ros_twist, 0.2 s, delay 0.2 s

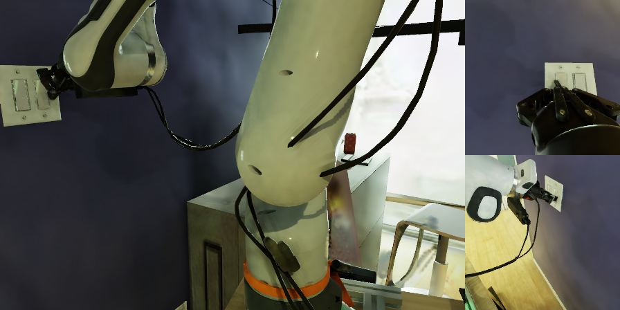R 576 -180 414, 83 -17 -54, 21 98 1, 0. Camera -85 423 460, 34 -91 -23, -94 -35 0

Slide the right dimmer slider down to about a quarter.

twist: {linear: {x: 0.000, y: 0.000, z: -0.027}, angular: {x: 0.00, y: 0.00, z: 0.00}}
gripper: {position: 0.000}
